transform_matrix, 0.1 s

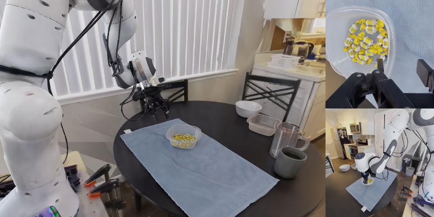R 539 232 129, 23 -29 -93, -58 73 -37, 50. Camera 48 -506 579, 51 76 -41, 83 -56 0
matrix: -0.783 -0.579 0.227 0.539 -0.622 0.726 -0.295 0.232 0.006 -0.372 -0.928 0.129; gripper: 0.050

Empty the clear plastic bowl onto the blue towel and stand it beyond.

matrix: -0.795 -0.564 0.222 0.551 -0.606 0.737 -0.300 0.226 0.005 -0.373 -0.928 0.105; gripper: 0.051
